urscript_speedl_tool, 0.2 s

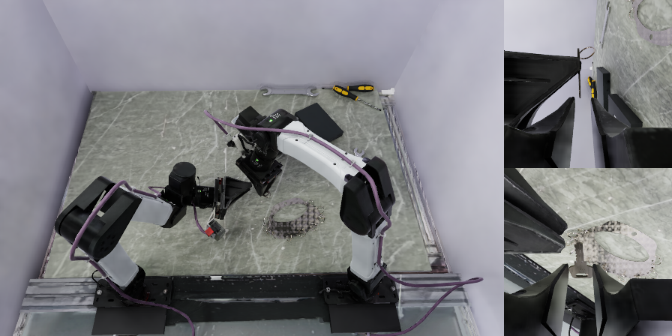R 46 817 430, -20 98 -1, 67 14 73, 25. L 1 826 429, 99 16 -1, -16 99 -5, 17. Camera 957, 2 86 52, 100 -2 0

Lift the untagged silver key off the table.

speedl(in_tool([0.000, 0.000, 0.000, 0.00, 0.00, 0.00]), a=5) # right
rq_move(214) # right
speedl(in_tool([0.004, -0.002, 0.037, 0.08, 0.02, 0.00]), a=5) # left
rq_move(210) # left
